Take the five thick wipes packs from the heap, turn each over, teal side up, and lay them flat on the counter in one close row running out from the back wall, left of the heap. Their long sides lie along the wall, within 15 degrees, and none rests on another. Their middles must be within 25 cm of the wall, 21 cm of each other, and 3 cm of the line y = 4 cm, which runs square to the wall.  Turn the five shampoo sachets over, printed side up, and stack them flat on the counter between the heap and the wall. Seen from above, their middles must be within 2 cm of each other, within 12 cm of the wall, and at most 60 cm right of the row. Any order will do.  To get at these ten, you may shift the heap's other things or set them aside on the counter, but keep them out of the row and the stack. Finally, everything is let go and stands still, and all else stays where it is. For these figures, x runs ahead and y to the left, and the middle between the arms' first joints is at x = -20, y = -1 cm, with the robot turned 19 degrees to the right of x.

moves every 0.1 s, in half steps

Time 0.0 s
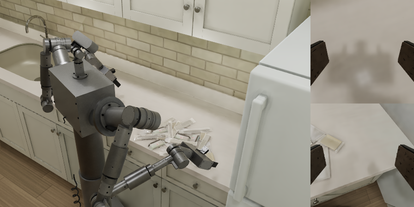C535 R568792552563563546558501419078e448766466 L438791728545584531558500418078e342782667

R499502502e504504501
R497502518499496504500e518514506
R493508530496492509500e539528511
R490510537495490511500e553536516
R489512539492490511500e565540520
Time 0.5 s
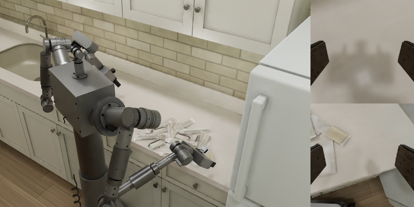C535 R566796556555570546562503422078e456771469 L438791728545584531558500418078e342782667

R489512542489490515500e576544528
R491510540487490515500e587546536
R491504536485490514500e591542541
R493496530485492514500e593538545
R495490524483494513500e592532550
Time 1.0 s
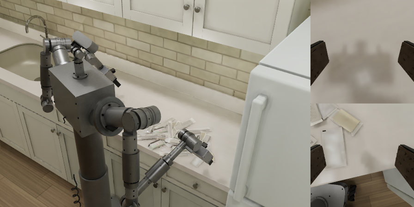C535 R563800563540584538568502426078e477780477 L438791728545584531558500418078e342782667

R496484519485496511500e587524551
R498480516487498508500e578518546
R499480512488498506500e564512541
R501482508492500504500e548506532
R501486508e530504519
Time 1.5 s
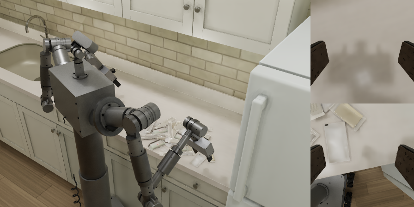C535 R562797564532590529569499427078e493784487 L438791728545584531558500418078e342782667

R501490506e513502509
R499492504
R501494506
R501496506
R501494506
R501494506
R500496503
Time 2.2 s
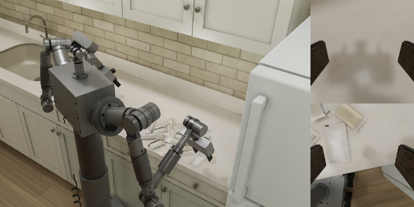C535 R562796564532590529569498427078e494784488 L438791728545584531558500418078e342782667

hold
hold
R499510509496498505500e517502515
R492532524487494518500e546504543
R487548542476490530500e575504577
R481544553468486534500e592496598
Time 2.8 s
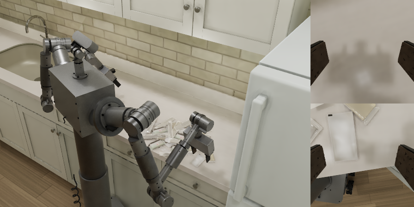C535 R559804570516597518572501431078e504785498 L438791728545584531558500418078e342782667

R480528552467484533500e590486605
R482508542470486525500e575480591
R490496525479490515500e548484560
R497494510493496507500e521492525
hold
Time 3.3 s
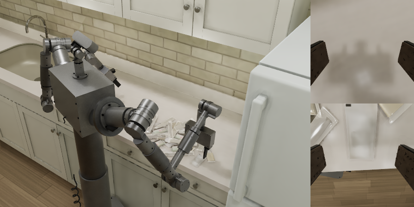C535 R556806578499600500578501437078e517782514 L438791728545584531558500418078e342782667

hold
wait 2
R499524502e489504492
R499566502e472512477
R497574500e467512474
R497540498e482506487
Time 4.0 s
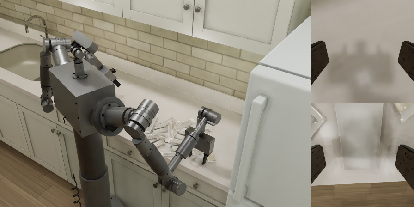C535 R556817577499600500578501437078e514783511 L438791728545584531558500418078e342782667

R498510499
hold
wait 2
R500504500500500500495
R499506502500500500495
R497508500500500500493
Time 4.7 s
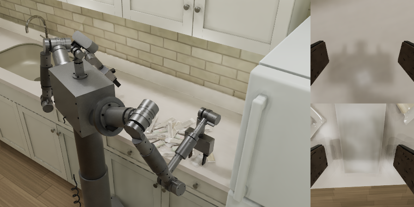C535 R556818578499600500578501437073e513784511 L438791728545584531558500418078e342782667

R497506500500500500493
R500506500500500500493
R500508500500500500493
R500510500500500500493
R499506502500500500495
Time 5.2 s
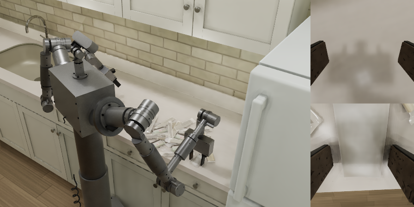C535 R556819578499600500578501437061e512784510 L438791728545584531558500418078e342782667

R500506500
R500508500
R500508500
R500506500
R500506500
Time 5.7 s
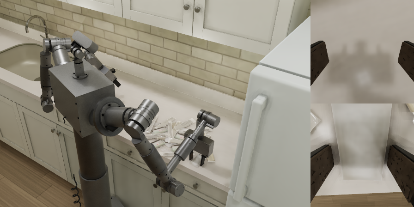C535 R556821578499600500578501437060e512784510 L438791728545584531558500418078e342782667

R500500500
R500500500
R500500500
R500498500
R498498499
R498496499
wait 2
R500500500500500500495
R500500500500500500495
R500500500500500500493
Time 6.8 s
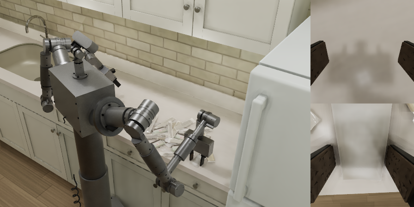C535 R556821578499600500578501437054e512784510 L438791728545584531558500418078e342782667

R500500500500500500493
R500500500500500500493
R500500500500500500493
R500500500500500500493
R500500500500500500493
